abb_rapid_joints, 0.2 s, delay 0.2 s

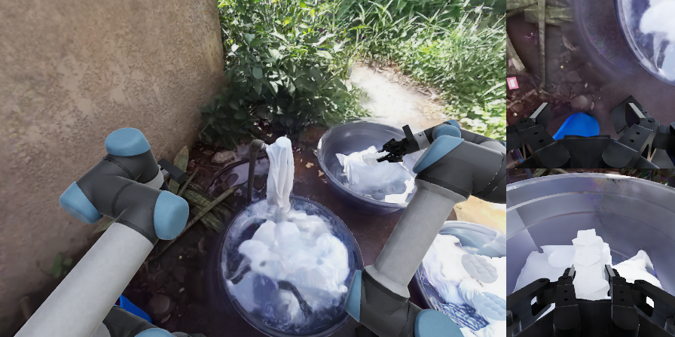R joints -220 -41 65 -84 -48 -131, 708 -534 203, 14 75 -64, 98 -18 1, 30. L joints -204 -116 117 -89 -91 17, 322 331 417, -4 0 -100, -66 -75 2, 85. Camera -46 80 1026, 66 -1 -75, -5 -100 -3
T_ROB_R: MoveAbsJ [-219.6,-41.4,65.3,-84.1,-48.0,-131.3], vmax, fine, tool0;
T_ROB_R: g_MoveTo 29.8;
T_ROB_L: MoveAbsJ [-204.3,-116.3,117.1,-89.0,-91.1,16.7], vmax, fine, tool0;
T_ROB_L: g_MoveTo 85.0;

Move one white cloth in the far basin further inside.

T_ROB_R: MoveAbsJ [-219.6,-40.9,65.4,-84.0,-48.0,-131.2], vmax, fine, tool0;
T_ROB_R: g_MoveTo 0.2;
